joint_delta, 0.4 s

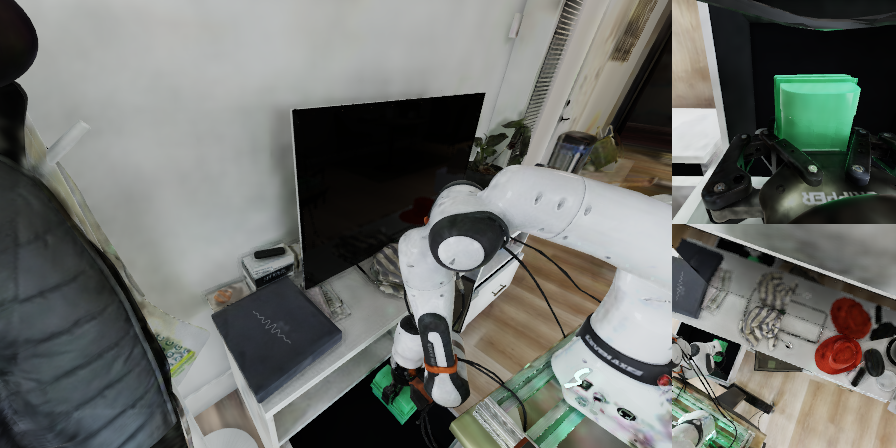R joints 41 79 -3 -120 -5 200 36, 272 221 302, -2 -1 -100, -18 98 0, 77. Camera -28 632 1222, 75 -41 -52, -47 -88 2

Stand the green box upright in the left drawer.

R499627502651506483507461
